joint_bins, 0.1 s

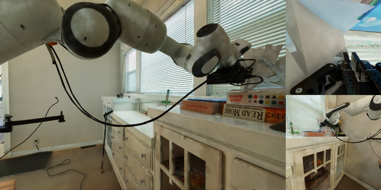R joints -19 55 11 -51 21 166 -34, 952 -215 155, 88 -1 -47, 1 100 0, 11. Camera 187 -447 114, 62 78 -3, 78 -62 -1

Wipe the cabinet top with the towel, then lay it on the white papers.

128 128 128 128 128 128 129 144
